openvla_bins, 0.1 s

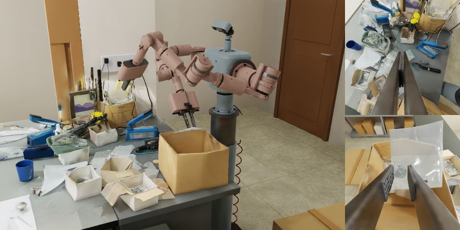R 94 55 1666, 27 88 -39, -93 12 -35, 23. L -257 -146 1760, -42 61 67, 70 -25 67, 0. Camera 899, 0 -94 -34

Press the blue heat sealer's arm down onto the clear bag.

129 128 128 128 128 128 0 128 128 128 128 128 128 0
